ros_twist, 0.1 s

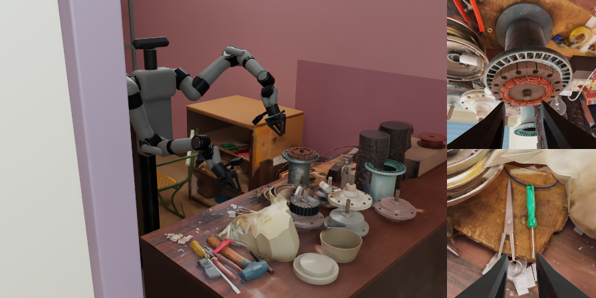R 567 -4 106, 67 26 -70, 37 -93 1, 27. L 520 319 272, 37 17 -91, -37 93 2, 33. Camera 1700 -1135 871, -69 64 -34, 68 73 0

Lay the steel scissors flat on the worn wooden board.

right_twist: {linear: {x: -0.008, y: -0.018, z: 0.026}, angular: {x: 0.00, y: -0.04, z: -0.01}}
right_gripper: {position: 0.027}
left_twist: {linear: {x: 0.000, y: 0.000, z: 0.000}, angular: {x: 0.00, y: 0.00, z: 0.00}}
left_gripper: {position: 0.034}
